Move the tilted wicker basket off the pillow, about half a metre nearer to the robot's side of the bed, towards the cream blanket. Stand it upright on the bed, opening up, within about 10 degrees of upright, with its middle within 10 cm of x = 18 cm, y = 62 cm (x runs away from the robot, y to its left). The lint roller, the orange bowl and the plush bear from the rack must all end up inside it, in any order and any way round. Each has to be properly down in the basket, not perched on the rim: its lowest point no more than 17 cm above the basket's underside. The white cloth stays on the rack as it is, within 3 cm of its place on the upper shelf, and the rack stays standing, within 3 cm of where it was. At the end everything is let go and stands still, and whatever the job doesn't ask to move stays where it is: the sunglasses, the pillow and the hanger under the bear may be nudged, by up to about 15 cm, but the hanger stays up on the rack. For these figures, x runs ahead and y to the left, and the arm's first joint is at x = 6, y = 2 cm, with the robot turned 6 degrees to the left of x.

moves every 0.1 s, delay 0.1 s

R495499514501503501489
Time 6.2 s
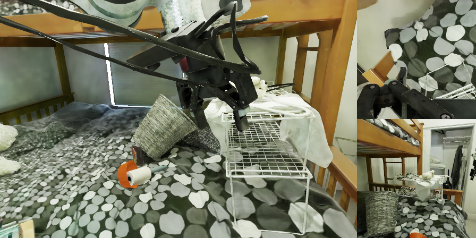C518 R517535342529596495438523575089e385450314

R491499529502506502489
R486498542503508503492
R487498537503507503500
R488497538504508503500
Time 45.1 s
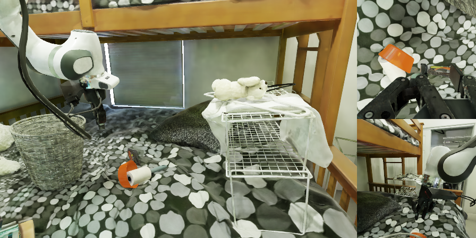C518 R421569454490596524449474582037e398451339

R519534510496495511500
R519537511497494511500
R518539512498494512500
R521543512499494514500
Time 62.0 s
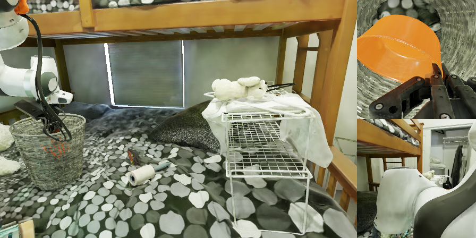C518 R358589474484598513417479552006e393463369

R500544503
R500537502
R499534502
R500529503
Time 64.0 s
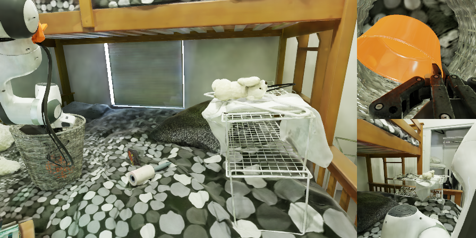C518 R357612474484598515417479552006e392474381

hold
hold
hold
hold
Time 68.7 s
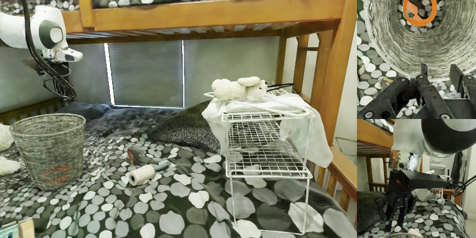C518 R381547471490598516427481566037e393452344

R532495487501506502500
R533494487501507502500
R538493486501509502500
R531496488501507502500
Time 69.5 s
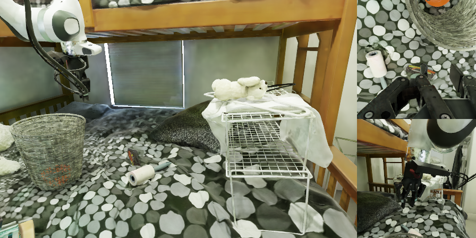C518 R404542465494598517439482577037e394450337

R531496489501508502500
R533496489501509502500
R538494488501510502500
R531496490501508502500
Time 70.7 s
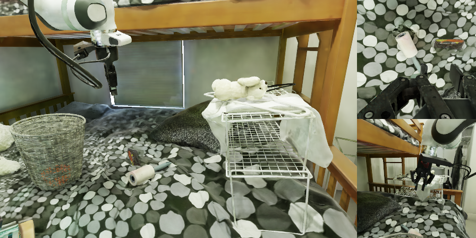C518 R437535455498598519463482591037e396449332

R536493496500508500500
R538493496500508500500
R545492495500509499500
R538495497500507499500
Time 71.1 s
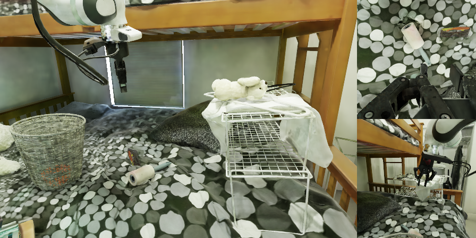C518 R448532452499598519472481594037e397450331

R540496498499508499500
R542496499499508499500
R547496499499509499500
R540498501499507499500
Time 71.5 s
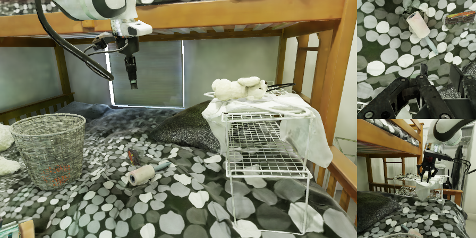C518 R458529449502598519481481596037e398450332

R542498501499508499500
R544498500499508499500
R548496499499509500500
R541498501499507500500
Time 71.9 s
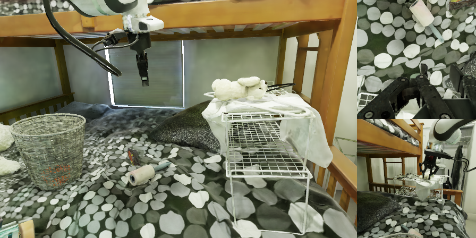C518 R471526445504598519491482598037e401450334

R543498501499508499500
R545498501499508499500
R549497499499509499500
R541499501499507499500
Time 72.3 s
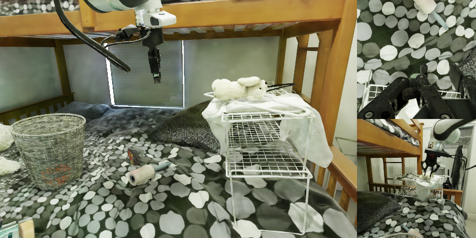C518 R482523443506598518500482598037e404451336

R544499500499508499500
R546498500499508499500
R551497499499509499500
R543499501499507500500
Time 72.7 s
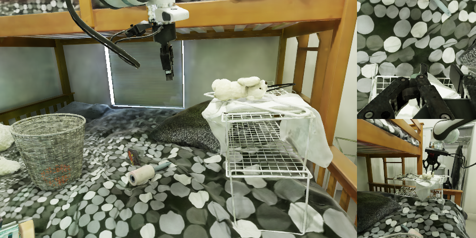C518 R492521440508598518508482598037e407452338

R545499501499507500500
R546499501499508500500
R551497500499509499500
R543499502499507499500
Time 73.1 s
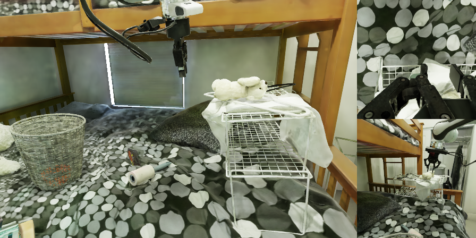C518 R503518437509598517516482597037e411453341

R545499501499508499500
R547499501499508500500
R552498499499509500500
R545500502499507500500
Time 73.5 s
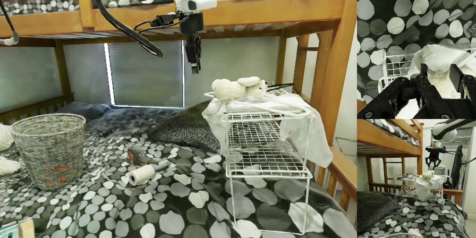C518 R514516435511598515525483595037e416456345

R546500502499507499500
R548500503500508500500
R550499502500509500500
R544501503500507500500
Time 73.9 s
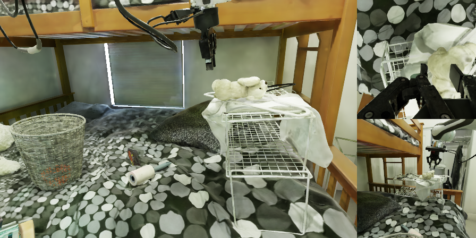C518 R525513432513598513534484593037e422459349

R541502505501506500500
R536503507501505500500
R532503508501504500500
R529504509502504501500
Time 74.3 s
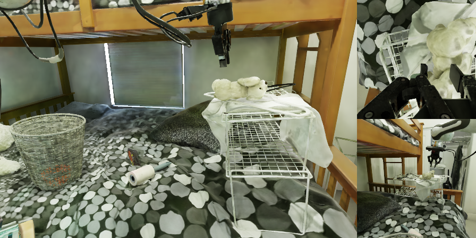C518 R536511429515598510542485590037e429464353

R526505509502503501500
R523506510502502501500
R521506510
R519507510502501501500
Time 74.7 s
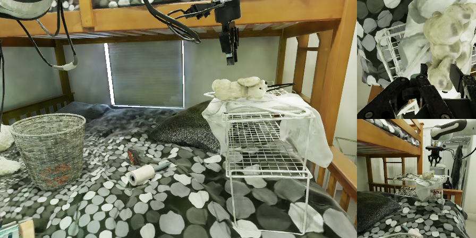C518 R541510428515598509545485588037e433468355

R518507509
R518507509503501501500
R515508509503501501500
R513509510
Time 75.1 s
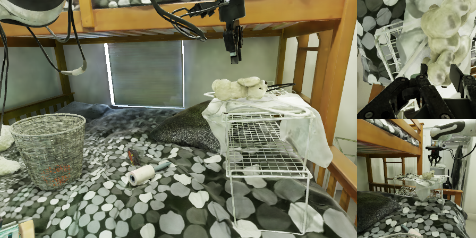C518 R543509428516598509547485587037e436470357

R510509510
R508509510
R507509510
R507510509
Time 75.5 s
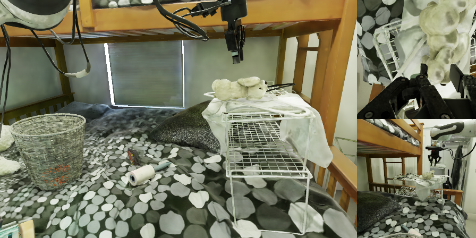C518 R545509428516598509548484587037e437472358

R507509507
R506507505
R504503503
R502499501
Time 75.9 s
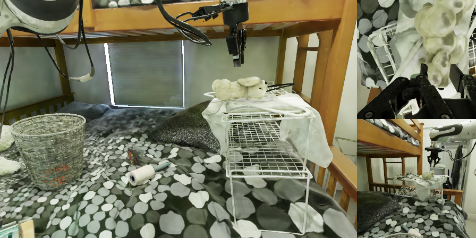C518 R546512430514598510548484586037e439474358

R500497500
R500497500
hold
hold
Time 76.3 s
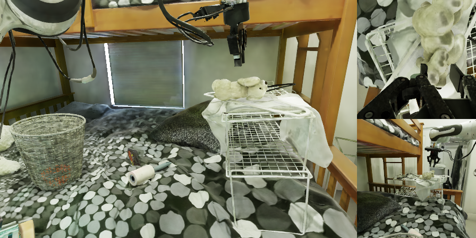C518 R546511431515598511547483587037e439474359

R499501499
R499501499
R499501499
R499501499
R499501499
R498501499
R498501499
R498501499
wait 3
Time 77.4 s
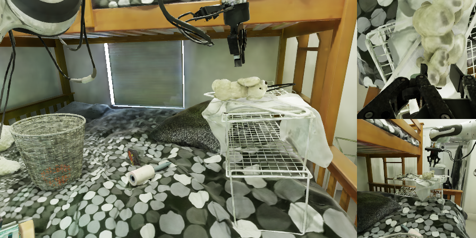C518 R546511430515598511547483587037e439474359

hold
hold
hold
hold
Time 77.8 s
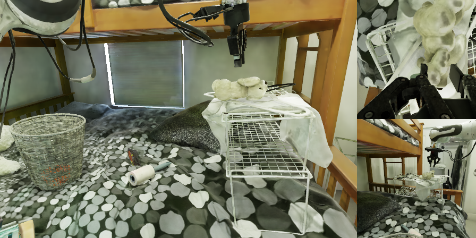C518 R546511430514598511547484587037e439474359

hold
hold
hold
hold
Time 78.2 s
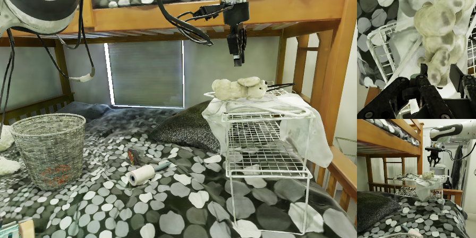C518 R546511430515598511547483587037e439474358

hold
hold
hold
hold
R499508505500499499540
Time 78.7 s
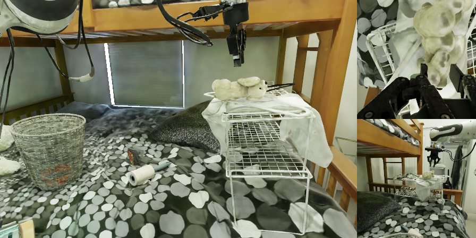C518 R546511430515598511547483587037e439474358

R498515511500498499540
R495523515500498499540
R493526517500498499539
R494528516500498499529
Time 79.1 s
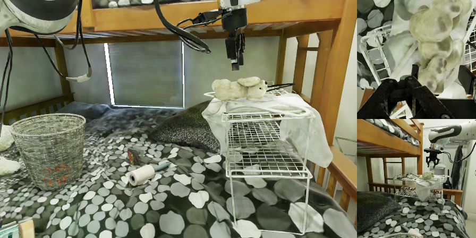C518 R546515434515598512545482587064e438473359

R494529514499498499520
R497529509499499499510
R500528505
R502525502
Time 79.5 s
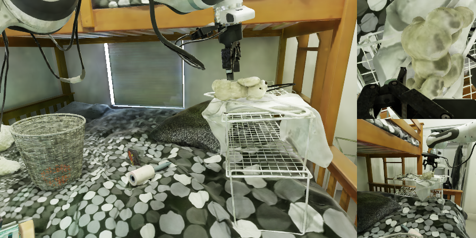C518 R544526439516598513543481588089e437473360

R502516499
R502513499
R503510500
R503510500
